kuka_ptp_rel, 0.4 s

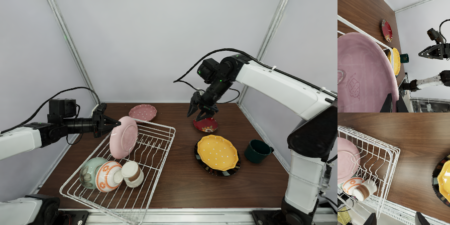R joints 36 113 122 -82 -23 40, 306 -100 238, -1 47 -88, -3 -88 -47, 43. L joints -8 67 39 -4 56 -46, 285 220 213, 35 -89 -29, -17 -36 92, 5. Camera -87 6 582, 77 0 -63, 0 -100 0

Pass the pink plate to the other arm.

R: GRIP(44.3)
L: PTP_REL {A1 -0.01, A2 -0.18, A3 -0.32, A4 0.67, A5 -0.09, A6 -0.38}
L: GRIP(0.0)
